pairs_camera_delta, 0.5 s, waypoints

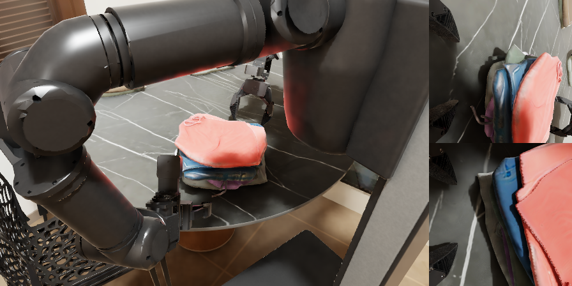R 116 -62 1130, -22 94 27, -91 -30 29, 92. L -78 155 823, 8 1 100, 100 3 -8, 92. Camera 655, 0 -80 -60

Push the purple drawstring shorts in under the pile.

R: position x=-17 y=+6 z=+0 rotation rx=+5.5 ry=-1.1 rz=-4.9 | L: position x=+20 y=+3 z=+0 rotation rx=-2.1 ry=-4.9 rz=-3.3
